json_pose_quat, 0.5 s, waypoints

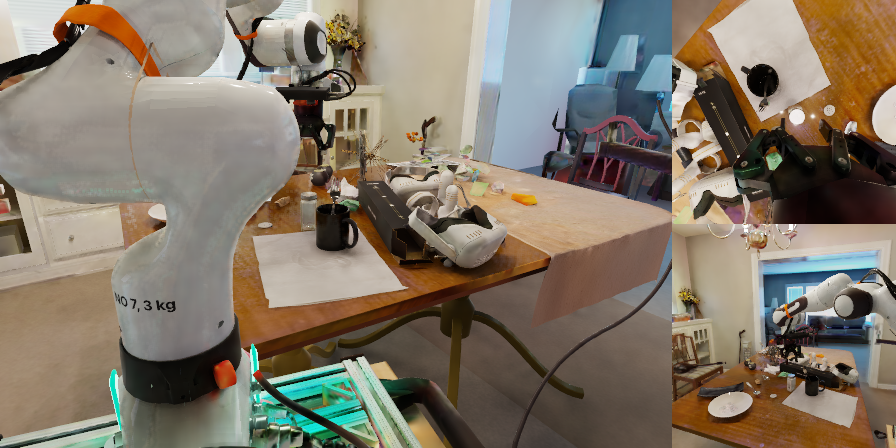R 615 -300 188, -17 8 -98, 55 83 -3, 63. Camera -403 -35 416, 89 -30 -35, -32 -95 1
{"arm": {"position": [0.615, -0.300, 0.188], "rotation": [0.094, -0.288, -0.953, -0.015], "gripper": 0.063}}

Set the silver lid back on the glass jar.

{"arm": {"position": [0.618, -0.302, 0.189], "rotation": [0.090, -0.289, -0.953, -0.014]}}
